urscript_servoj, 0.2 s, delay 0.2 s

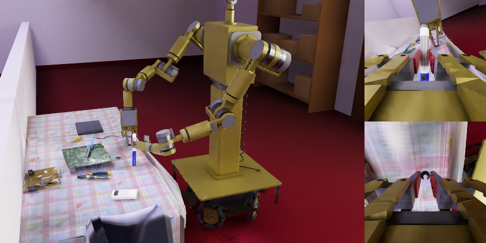R joints -48 104 -148 44 29 -80 -36, 527 -155 49, 1 1 -100, -100 9 0, 19. L joints -113 -102 86 -53 -66 70 122, 540 54 126, 22 -94 -26, -92 -12 -36, 18. Torso joints 16. Base. Camera 919 1823 907, -32 -88 -34, -94 34 0
servoj([-0.8352, 1.8123, -2.5822, 0.7724, 0.5055, -1.3947, -0.6251]) # right
rq_move(197) # right
servoj([-1.9794, -1.7749, 1.5024, -0.9170, -1.1585, 1.2190, 2.1230]) # left
rq_move(199) # left
set_torso([0.016])
set_base([0.000, 0.000, 0.0000])

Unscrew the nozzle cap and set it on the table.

servoj([-0.8311, 1.8272, -2.5816, 0.7084, 0.5051, -1.3620, -0.6483]) # right
rq_move(255) # right
rq_move(255) # left
set_base([0.000, 0.000, 0.0006])
